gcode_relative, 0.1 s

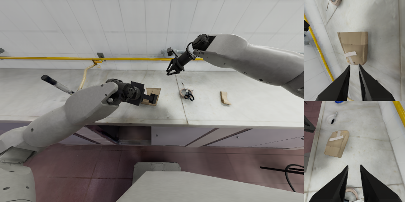R 640 -45 173, 6 64 -76, 100 -8 1, 31. L 476 120 138, 60 -22 -77, -73 26 -63, 22. Base. Head 0 52. Camera 159 60 497, 60 0 -80, 0 -100 0

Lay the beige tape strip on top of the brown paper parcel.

M2
